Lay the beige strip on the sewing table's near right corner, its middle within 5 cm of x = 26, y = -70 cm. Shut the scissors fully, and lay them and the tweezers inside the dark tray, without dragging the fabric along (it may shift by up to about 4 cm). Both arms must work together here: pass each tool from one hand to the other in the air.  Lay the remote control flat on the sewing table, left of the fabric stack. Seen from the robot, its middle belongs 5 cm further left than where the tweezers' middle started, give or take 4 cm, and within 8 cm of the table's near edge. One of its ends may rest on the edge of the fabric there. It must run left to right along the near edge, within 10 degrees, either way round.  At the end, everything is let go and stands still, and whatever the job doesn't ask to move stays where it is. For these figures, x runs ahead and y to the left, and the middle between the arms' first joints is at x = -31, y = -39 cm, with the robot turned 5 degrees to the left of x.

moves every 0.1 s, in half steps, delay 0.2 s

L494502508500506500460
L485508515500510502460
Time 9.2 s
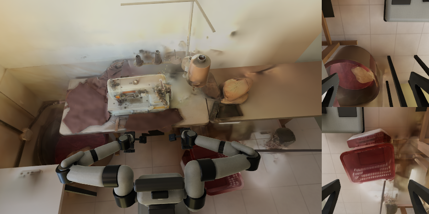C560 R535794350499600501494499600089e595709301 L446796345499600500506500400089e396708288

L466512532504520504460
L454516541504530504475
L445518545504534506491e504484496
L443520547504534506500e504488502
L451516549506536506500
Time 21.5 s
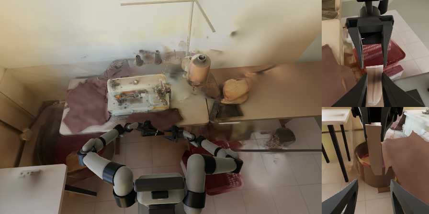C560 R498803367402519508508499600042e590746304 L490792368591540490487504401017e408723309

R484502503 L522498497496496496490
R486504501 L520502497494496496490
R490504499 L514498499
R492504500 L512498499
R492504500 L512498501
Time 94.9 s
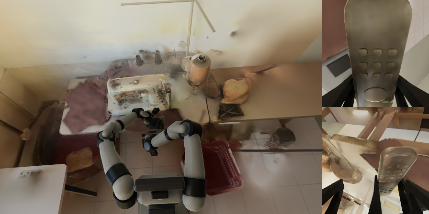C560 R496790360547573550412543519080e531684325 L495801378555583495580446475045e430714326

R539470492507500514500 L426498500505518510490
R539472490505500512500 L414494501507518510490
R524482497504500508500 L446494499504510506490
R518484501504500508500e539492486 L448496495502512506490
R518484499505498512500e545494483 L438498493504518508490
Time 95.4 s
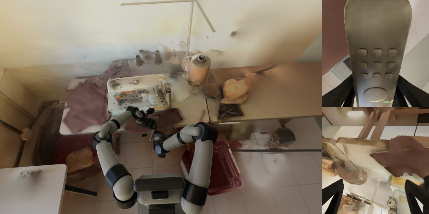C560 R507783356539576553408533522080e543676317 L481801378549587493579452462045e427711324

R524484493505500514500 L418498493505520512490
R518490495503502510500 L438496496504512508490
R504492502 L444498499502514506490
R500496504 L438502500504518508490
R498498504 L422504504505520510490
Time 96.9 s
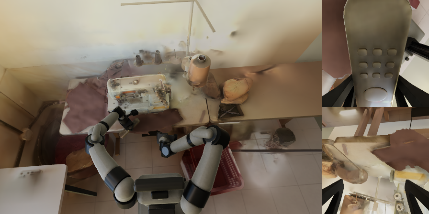C560 R511780356532577556405523522080e553674313 L439806380526595486561473425045e420705318

L433510510505520510490
L432512506505520510490
L425514508507524512490
Re512508503 L438510504503518510490
Re512508503 L438512502503520512490
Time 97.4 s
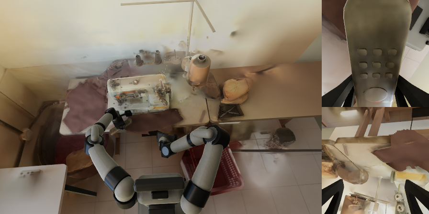C560 R511780355532577556405523523080e553674314 L423808384515598489547483413045e420706317

L434514506507528514490
L432524506509530517490
L442530507509528515490
L462520504505518510490
L472522504505516510490
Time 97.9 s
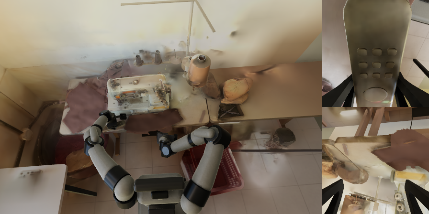C560 R511780356532577556405523523080e554675314 L408813386502600493527493404045e419709317

L479524509507520510490
L480522507505518510490e494518500
L484524501502512506490e494520500
Re512508503 L488520501502508502490
Re512508503 L488514503504506504490
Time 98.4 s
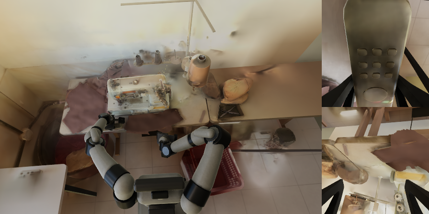C560 R511780356532577556405523522080e555675314 L402819386493600497512498401045e419713318

L488510505504504504490
L496506506
L494506506
L496506506
L496508506
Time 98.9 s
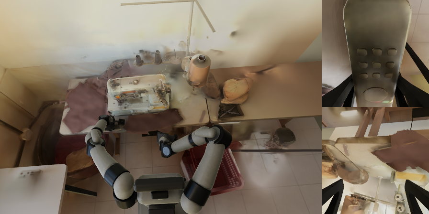C560 R511780355532577556405523523080e556676314 L401822386492600498508499400045e419716318

L496508506
L496506506
L498500504
L496498504
L496498504
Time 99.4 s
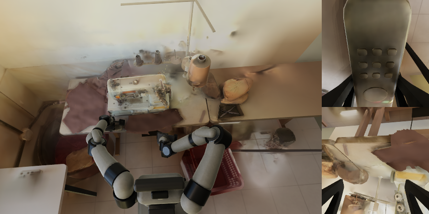C560 R511780356532577556405523522080e556676314 L401824387492600498508499400045e419717319

L496498504
L496498504
L496498502
L498498502
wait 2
L500500500500500500514
L500500500500500500514
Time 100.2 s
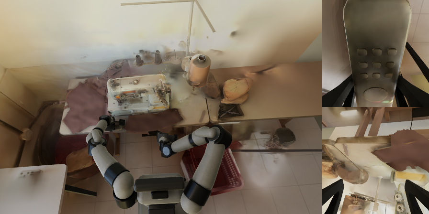C560 R511780356532577556405523522080e556676314 L401824387491600498508499400045e419718319

L500500500500500500513
hold
hold
hold
hold
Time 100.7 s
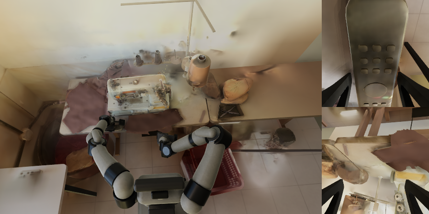C560 R511780356532577556405523522080e556676314 L401824387491600499508499400057e419717318

L500498502
L500496500
L498482500
L498468500
L496446496
L497432486
L493418484
L491410483
L493444488
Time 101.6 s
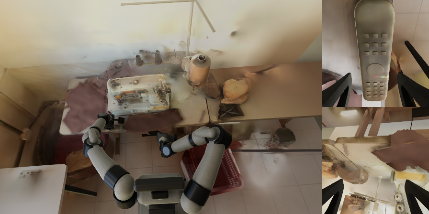C560 R511780356532577556405523522080e556676314 L401813387491600500506500400057e417710316

L494480492
L501506488
L503508488
L502504492
hold
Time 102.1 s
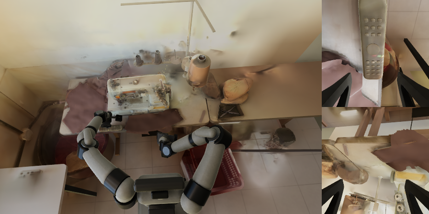C560 R511780356532577556405523522080e556676314 L400803386491600500507501400057e415702312

hold
hold
hold
hold
hold
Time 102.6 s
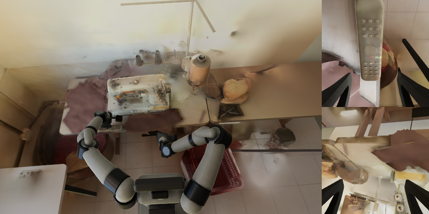C560 R511780356532577556405523522080e556676314 L400804385491600499508500400057e415702312

hold
hold
hold
hold
hold
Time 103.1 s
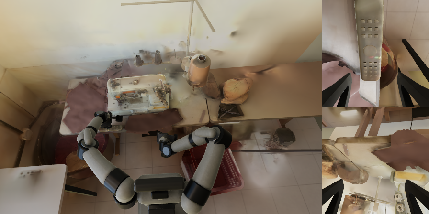C560 R511780356532577556405523522080e556676314 L400804385491600499508500400057e415702312

hold
hold
hold
hold
hold
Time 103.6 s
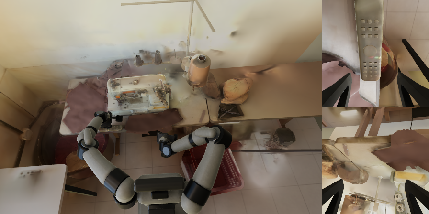C560 R511780356532577556405523522080e556676314 L400804385491600499508500400057e415702312

done
